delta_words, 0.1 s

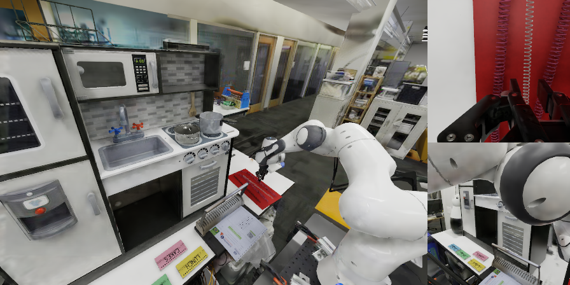R 401 823 978, 2 100 2, -82 3 -58, 27. Camera 907, 3 48 88, 100 -6 0

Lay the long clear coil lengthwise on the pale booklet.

R left 7 down 27 near 5 tipnear 1 ccw 2 tipleft 1 open 1
